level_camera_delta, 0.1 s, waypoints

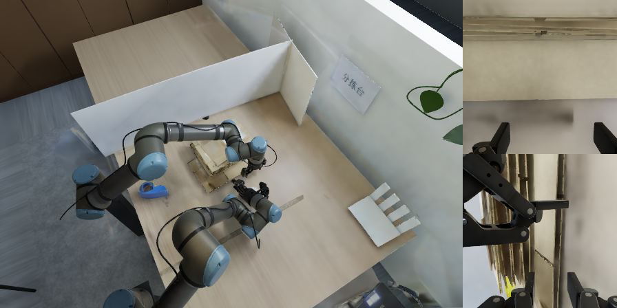R 19 1295 599, -57 43 70, 23 90 -37, 38. L 119 1318 682, -3 100 5, 84 0 54, 88. Camera 1342, 0 85 52, 100 0 0

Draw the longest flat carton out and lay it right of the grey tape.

R498500503500499501499 L500514501498500499500
